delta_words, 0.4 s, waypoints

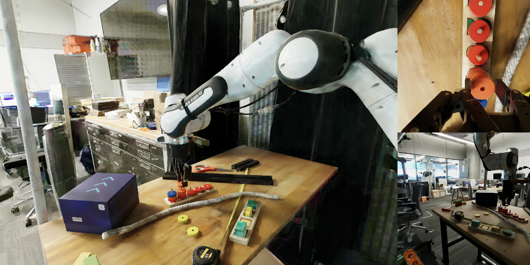R -82 394 761, 2 100 0, 48 -1 -87, 35. Camera 471, -1 25 97, 100 5 0

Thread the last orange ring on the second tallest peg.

R left 1 down 2 ccw 1 tipleft 1 close 35
